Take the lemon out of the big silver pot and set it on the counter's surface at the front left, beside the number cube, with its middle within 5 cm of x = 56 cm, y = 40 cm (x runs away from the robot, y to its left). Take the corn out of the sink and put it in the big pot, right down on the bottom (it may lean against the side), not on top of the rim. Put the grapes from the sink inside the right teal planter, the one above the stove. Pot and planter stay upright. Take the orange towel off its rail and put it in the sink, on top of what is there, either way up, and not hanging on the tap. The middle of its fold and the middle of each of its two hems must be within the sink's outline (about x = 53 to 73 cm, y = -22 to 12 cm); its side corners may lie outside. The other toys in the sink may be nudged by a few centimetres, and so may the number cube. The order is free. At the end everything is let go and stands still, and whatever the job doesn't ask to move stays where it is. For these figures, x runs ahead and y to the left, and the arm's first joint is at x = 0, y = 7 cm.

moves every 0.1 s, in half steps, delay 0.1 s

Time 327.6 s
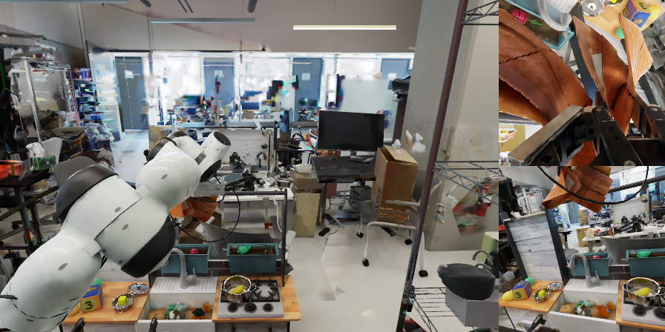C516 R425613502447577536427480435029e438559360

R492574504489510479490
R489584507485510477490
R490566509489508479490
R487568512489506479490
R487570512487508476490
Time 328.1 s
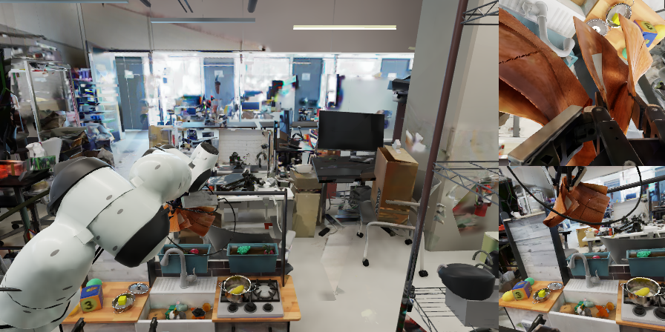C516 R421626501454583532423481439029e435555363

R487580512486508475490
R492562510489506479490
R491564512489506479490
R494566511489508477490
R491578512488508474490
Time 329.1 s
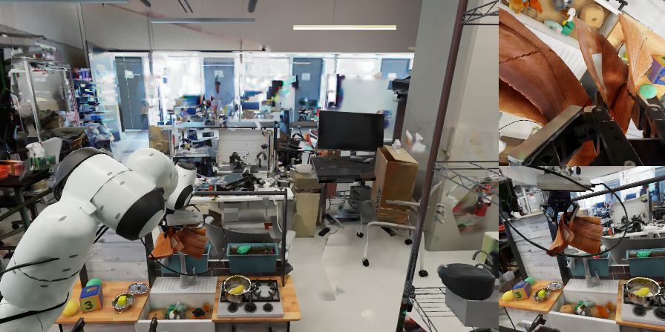C516 R411656503470594519417484447029e428553379

R494554511491506478490
R497556509491506478490
R497566509487506476490
R498546510492506480490e455492547
R494546515492506480490e458498551
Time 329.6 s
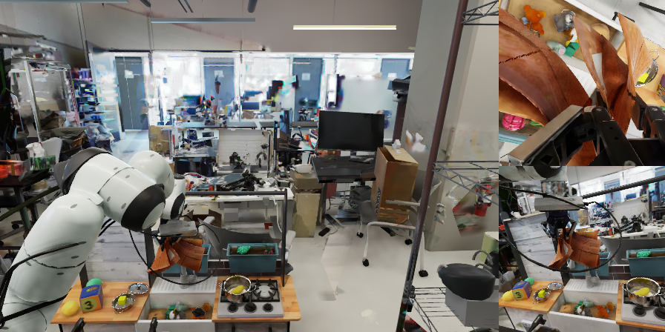C516 R407671502479597511414487451029e425555389

R496548518492506480490
R498554518491506478490
R498540523494504483490
R495536526495504485490
R496532528497502490490
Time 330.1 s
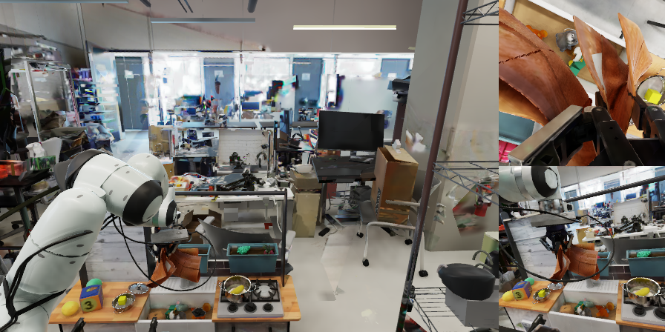C516 R403683502490599504411493454029e420557398

R498532527497502490490
R501528526496502492490
R501524526498502495490
R504516525498502495490
R504512523
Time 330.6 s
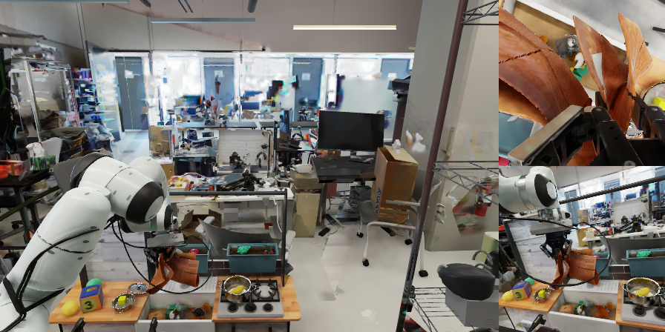C516 R401690502494600501410495456029e419560403

R506508524498502495490
R505508521498502493490
R505508521498502493490
R506502519
R508496520
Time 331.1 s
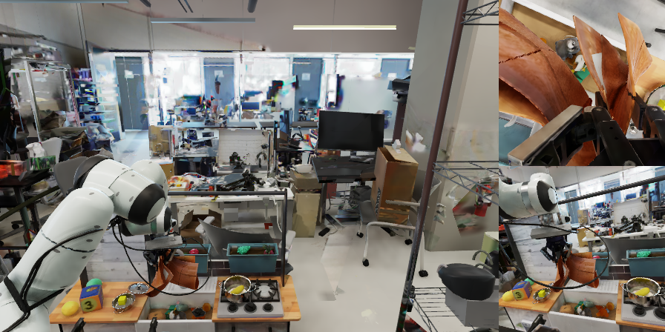C516 R400693503495600500410496457029e419562405

R512492519
R514490520
R513490518
R511490517
R509492516
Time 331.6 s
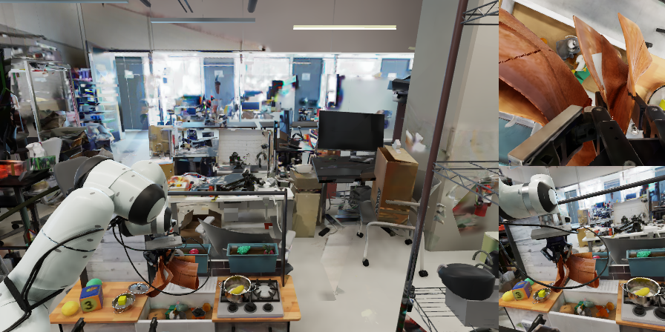C516 R401693504496600500410497457029e418563406

R505494510
R502498505
hold
hold
hold
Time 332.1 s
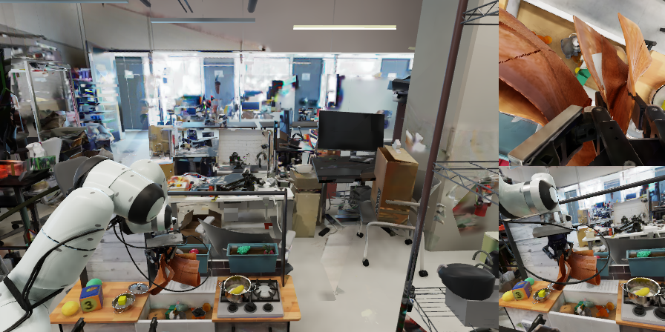C516 R401692505497600500410498457029e418563407

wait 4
R500524506
R501550515
R501578522
R496596528
R495602532
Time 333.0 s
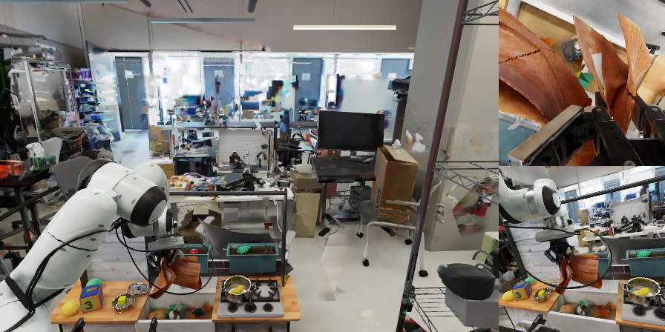C516 R403700506498600498410498456029e419568411

R493604530
R494602528
R495582524
R496580522
R497576520
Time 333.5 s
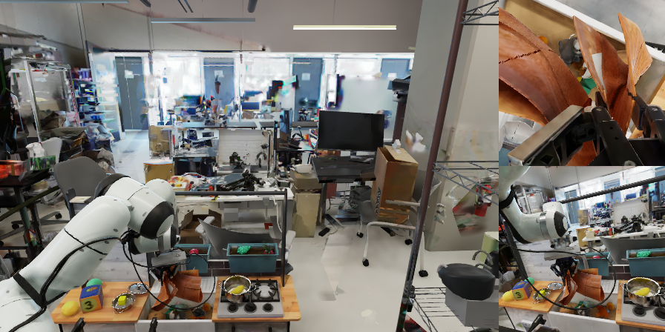C516 R402719508497600498411496455029e420580418

R498572518
R496550516
R496542516
R497534514
R498532512
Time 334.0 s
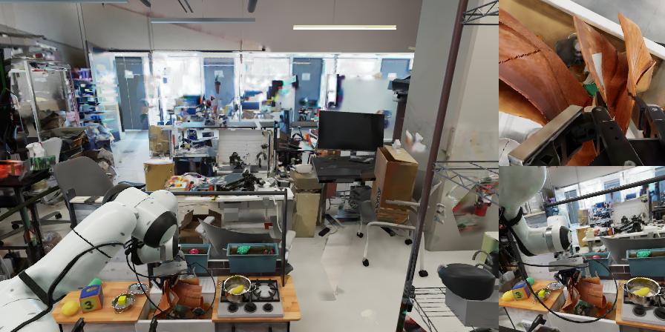C516 R402729509497600498411496455029e421588422

R498524510
R497522509
R497520509e488512510
R497520509e488512510
R497520509
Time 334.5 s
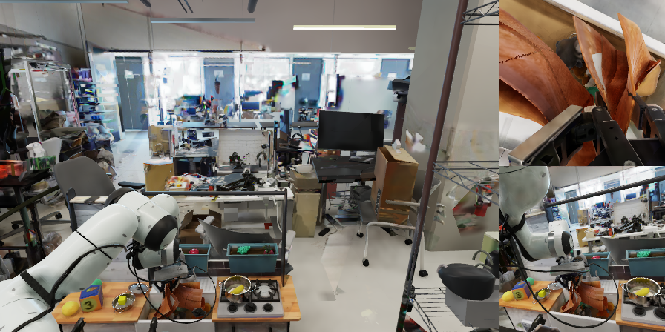C516 R403734509497600498411497455029e420591424

R495520509
R492518510
R495514509
R495508509
R495504507
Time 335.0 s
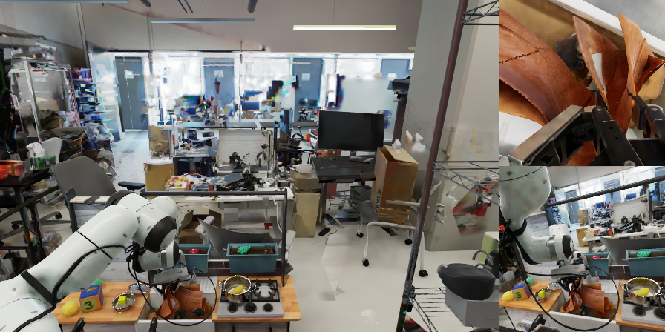C516 R402737509498600498411497455029e419593425

R495500507
R493500506
R494500504
R495500502
hold
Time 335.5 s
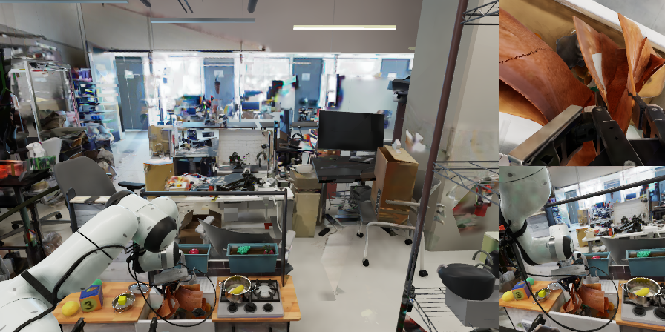C516 R402737510497600500410498457029e419594425

hold
hold
hold
hold
R499498497499500502536
R499498497499500502536
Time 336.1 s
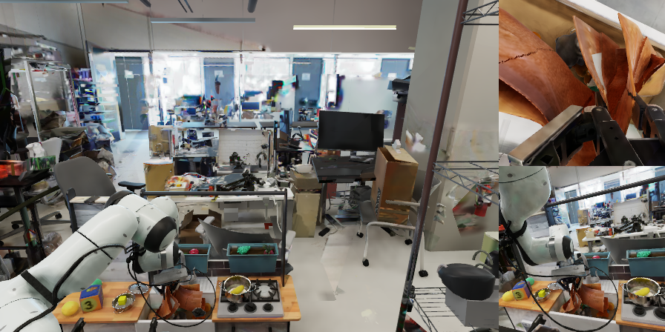C516 R402737510497600500410498457029e419594426

R499498497499500502536
R499498497499500502526
R499498497499500502513
hold
hold
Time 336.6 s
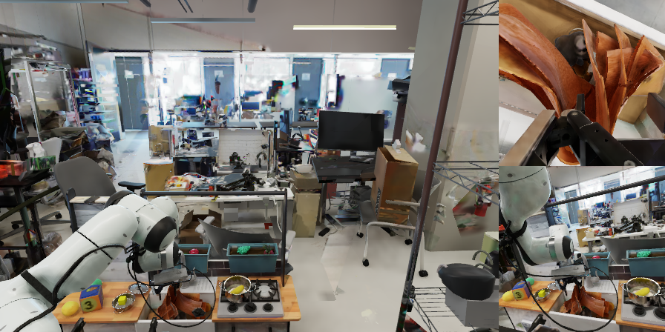C516 R402737510497600500409497458065e419593425

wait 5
R501476498
R499452497
R499414497
R503384492
R506362485495498496500
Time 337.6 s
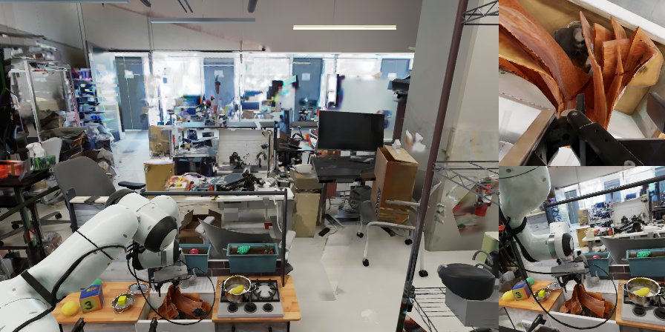C516 R401730513494600502409496458065e420589423

R508352479496498494500
R507352475496498494500
R506356472496498494500
R506398472496498494500
R507440475496498494500e479446475
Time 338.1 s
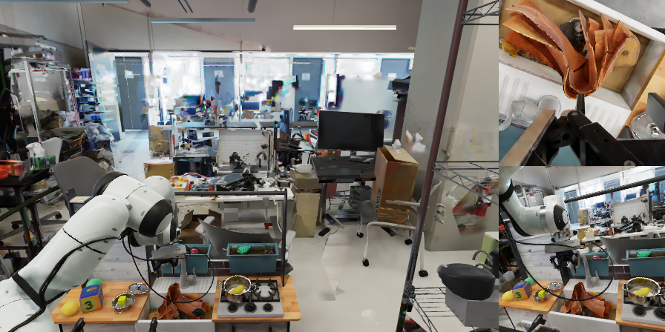C516 R401705513495600501410496457065e419576416

R506476479496498494500
R504496482
R507500488
R507498492
R506494496
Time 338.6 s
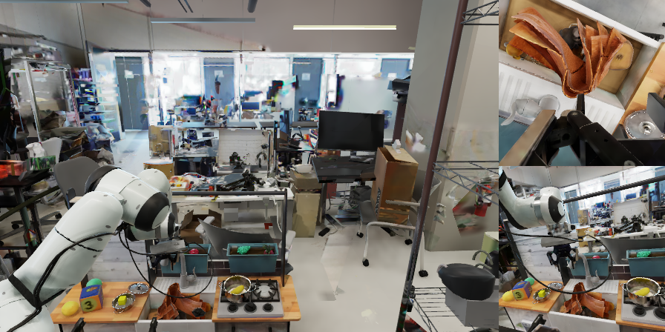C516 R401703510495600500410496457065e418571414

R503492499
R503490499
R503492499
R503496499
hold
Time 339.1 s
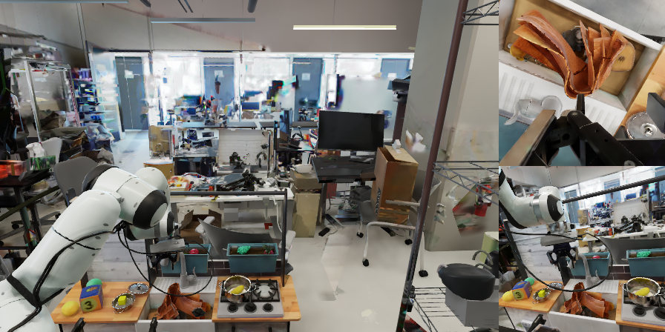C516 R402702511498600500410498456065e417570414

R501504498
R499504497
hold
hold
hold
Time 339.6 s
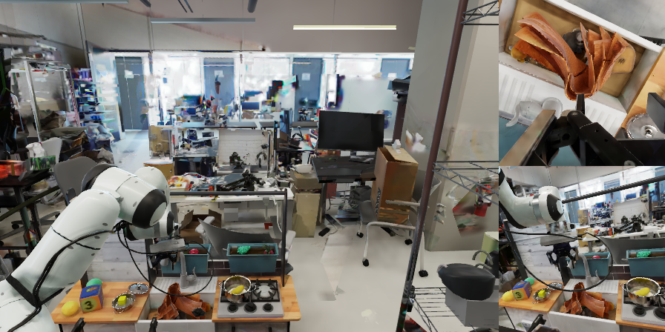C516 R402702510498600499410498456065e416570414

hold
hold
hold
hold
hold
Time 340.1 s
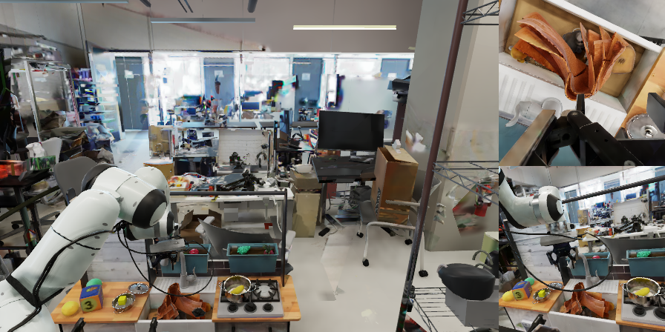C516 R402702510498600499410498456065e416570414

hold
hold
hold
hold
hold
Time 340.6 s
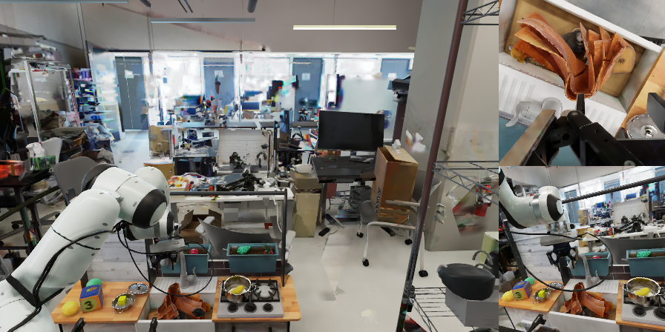C516 R402702510498600499410498456065e416570414

done
